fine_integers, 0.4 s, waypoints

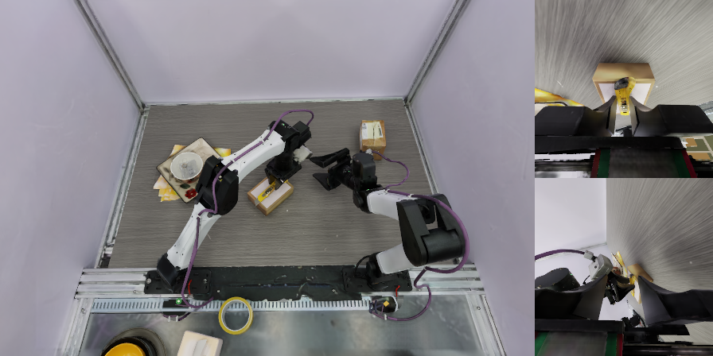R 349 -143 105, 76 50 -42, -36 -22 -91, 63. L 317 -5 56, 1 0 -100, -74 -67 -1, 24. Camera -178 -1 944, 50 3 -86, -1 -100 -3
34903,-14272,10497,-18079,9886,-6182,6343,31735,-462,5634,-28696,12731,-220,2406

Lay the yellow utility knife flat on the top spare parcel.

34895,-14273,10483,-18096,9902,-6163,6406,31701,-427,5664,-28709,12736,-251,5012
